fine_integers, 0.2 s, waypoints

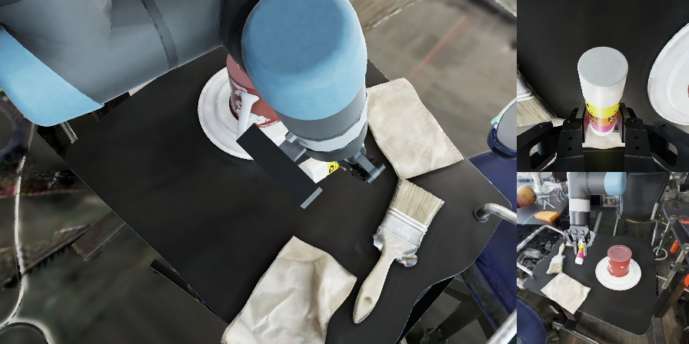R 595 77 82, 2 38 -93, -99 12 2, 28. Camera 691 -188 541, -30 34 -89, 75 66 0
59541,7726,8154,-18845,21287,3937,2765

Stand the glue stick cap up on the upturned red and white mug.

59791,7811,10956,-20132,22986,1461,8
